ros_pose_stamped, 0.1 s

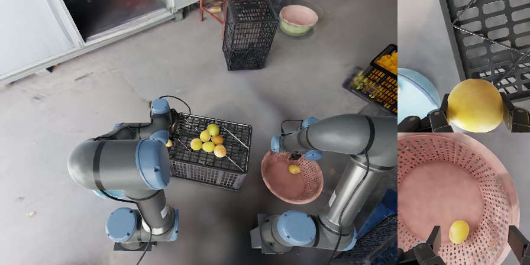R 446 -491 256, 0 0 -100, 100 8 0, 77. L 444 208 377, 0 0 -100, -39 -92 0, 56. Camera -109 44 1409, 51 0 -86, 2 -100 1
right_pose: {position: {x: 0.4464, y: -0.4914, z: 0.2559}, orientation: {x: -0.679, y: -0.734, z: 0.000, w: 0.000}}
right_gripper: {position: 0.0773}
left_pose: {position: {x: 0.4442, y: 0.2076, z: 0.3768}, orientation: {x: 0.980, y: -0.199, z: 0.000, w: 0.001}}
left_gripper: {position: 0.0564}

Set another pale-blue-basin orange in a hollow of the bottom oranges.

right_pose: {position: {x: 0.4358, y: -0.5564, z: 0.2190}, orientation: {x: -0.587, y: -0.810, z: 0.000, w: 0.001}}
right_gripper: {position: 0.0776}
left_pose: {position: {x: 0.4538, y: 0.1365, z: 0.4015}, orientation: {x: 0.985, y: -0.171, z: -0.001, w: 0.001}}
left_gripper: {position: 0.0175}
